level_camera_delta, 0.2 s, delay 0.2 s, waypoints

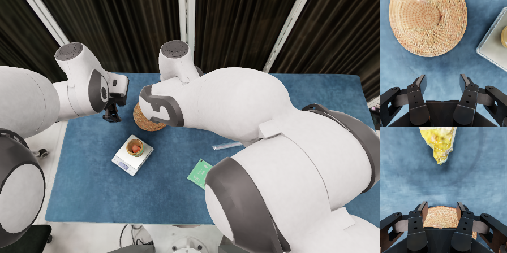R -57 797 409, -5 100 1, -4 1 -100, 46. L -263 784 387, 9 100 0, -3 0 -100, 54. Camera 851, 0 92 38, 100 0 0

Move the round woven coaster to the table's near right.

R500523503499497504500 L514536526500498500501
